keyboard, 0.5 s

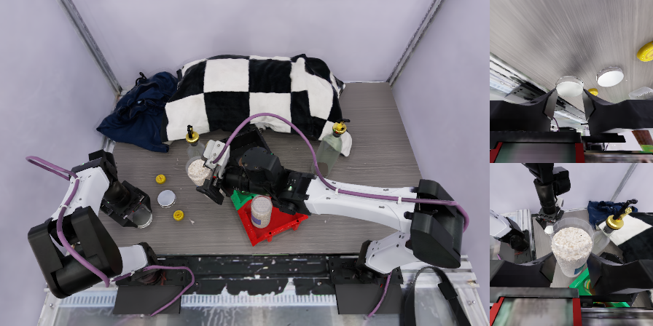R -119 622 311, -92 24 31, 30 -8 95, 60. L -341 798 269, -2 100 -2, 54 3 84, 56. Camera 854, -2 87 49, 100 3 0

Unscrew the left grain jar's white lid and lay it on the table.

R> d51 r26 s5 k2 q5 j2 x16 L> d1 f17 s6 k1 x16
